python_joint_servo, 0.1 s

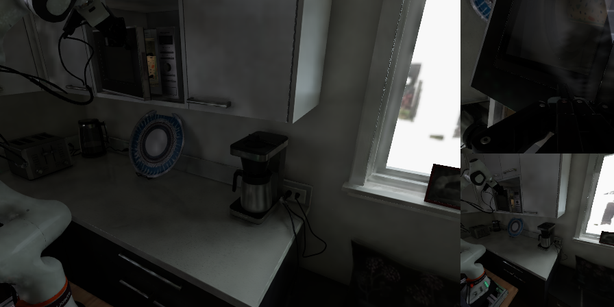R joints -70 -42 35 -84 53 97 64, 504 105 722, 76 12 -64, 63 10 77, 0. Camera -237 -726 712, 82 44 -37, 47 -88 0
arm.servo_j([-1.216, -0.727, 0.612, -1.468, 0.925, 1.689, 1.125])
arm.gripper.move(0.000)

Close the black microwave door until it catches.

arm.servo_j([-1.324, -0.572, 0.747, -1.278, 0.883, 1.694, 1.152])
